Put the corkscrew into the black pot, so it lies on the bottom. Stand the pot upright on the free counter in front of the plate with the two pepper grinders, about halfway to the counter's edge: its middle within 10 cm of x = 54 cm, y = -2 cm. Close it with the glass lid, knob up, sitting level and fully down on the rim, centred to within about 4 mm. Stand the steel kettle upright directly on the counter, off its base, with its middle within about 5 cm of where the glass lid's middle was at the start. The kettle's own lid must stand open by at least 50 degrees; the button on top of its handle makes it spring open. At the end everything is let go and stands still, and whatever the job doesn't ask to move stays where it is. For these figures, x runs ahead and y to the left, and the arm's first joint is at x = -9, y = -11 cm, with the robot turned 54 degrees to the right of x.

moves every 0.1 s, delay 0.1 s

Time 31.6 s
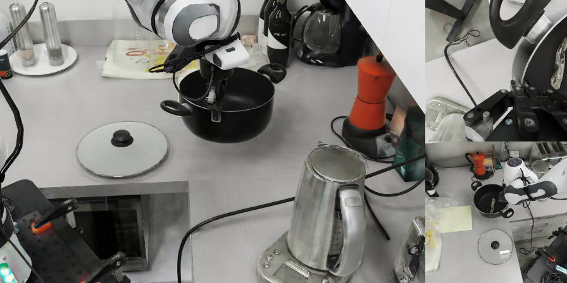C537 R503686513500600499523501597004e429555448

R457498517501484500497
R455495516502483500497
R463493512503486499497
R463493512503485499497
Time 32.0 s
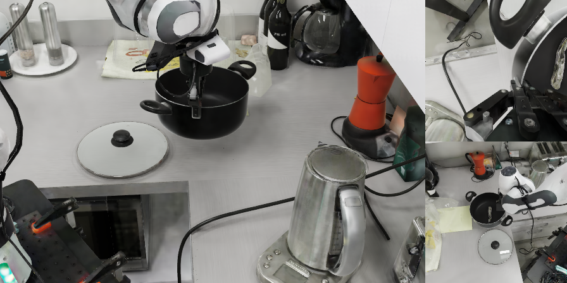C537 R491688519499600497510503599004e426554449

R462493512503484499497
R458493513503483499497
R464494511503485499497
R463494512503485499497
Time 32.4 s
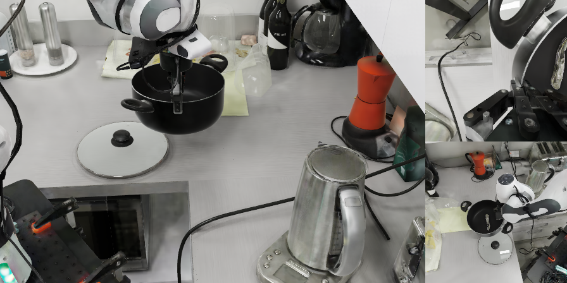C537 R479687524499600497497503600004e422553448

R462494513503484499497
R458494515503483499497
R465494512503486499497
R463493513503485499497
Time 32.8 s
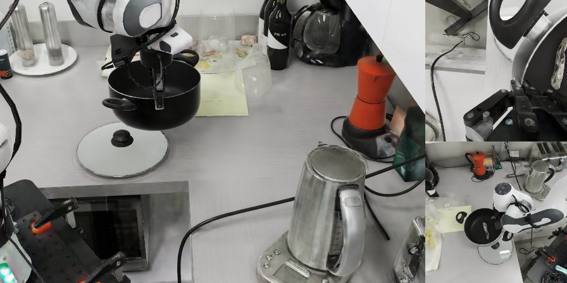C537 R468687528499600497483503599004e419552448

R462493513503484499497
R459493515503483499497
R465494513503485500497
R464494513503485500497
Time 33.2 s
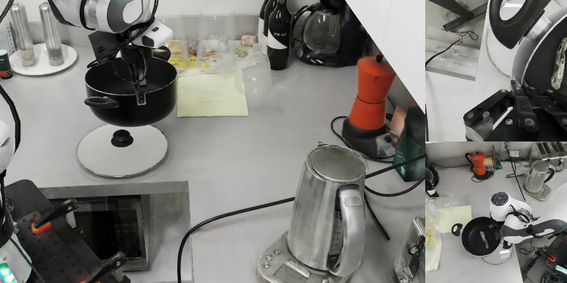C537 R456687533500600497470503595004e416551448

R463494514503484500497
R460494515503483500497
R466494513503486500497
R464494514503485500497
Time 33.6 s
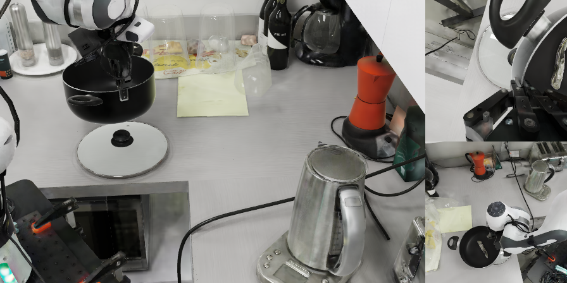C537 R445687537499600497457502590004e413551449

R463494514503484500497
R459494516503483500497
R465494514503486500497
R464494516503485500497
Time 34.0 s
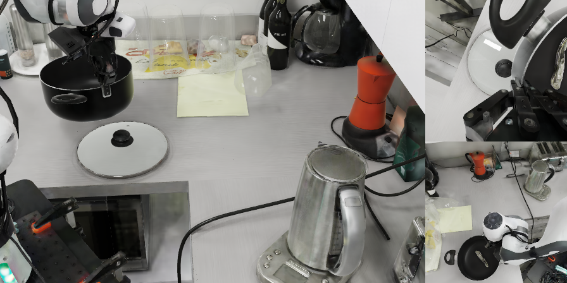C537 R433687541500600497445502584004e411551450

R463494518503484500497
R460494521503483500497
R466495519503486500497
R465496521502485501497
